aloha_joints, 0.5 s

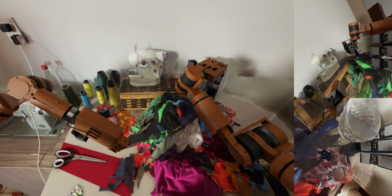R joints 156 -101 -115 -44 -61 75 70, 744 -300 155, 1 24 -97, 13 96 24, 72, tips -127 -39 143, -195 -141 123, -147 -153 129, -118 -174 117. L joints -148 -51 -34 111 -112 -67 -39, 437 98 265, 99 -16 0, -16 -95 25, 101, tips -131 46 139, -194 160 118, -169 189 117, -140 213 105. Torso joints 599. Base. Camera 83 0 679, 71 0 -70, 0 -100 -1
[-2.588, -0.887, -0.595, 1.931, -1.953, -1.169, -0.672, 0.83, -0.131, 0.046, 0.139, -0.194, 0.160, 0.118, -0.169, 0.189, 0.117, -0.140, 0.213, 0.105, 2.718, -1.771, -2.001, -0.760, -1.069, 1.314, 1.222, 0.63, -0.127, -0.039, 0.143, -0.195, -0.141, 0.123, -0.147, -0.153, 0.129, -0.118, -0.174, 0.117, 0.599, 0.000, 0.000, 0.000]

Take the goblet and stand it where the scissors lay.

[-2.588, -0.887, -0.595, 1.931, -1.953, -1.169, -0.672, 0.83, -0.131, 0.047, 0.138, -0.194, 0.160, 0.118, -0.169, 0.189, 0.117, -0.140, 0.213, 0.106, 2.724, -1.767, -2.002, -0.748, -1.067, 1.307, 1.228, 0.53, -0.127, -0.038, 0.144, -0.194, -0.140, 0.120, -0.144, -0.150, 0.127, -0.106, -0.163, 0.117, 0.599, 0.000, 0.000, 0.000]
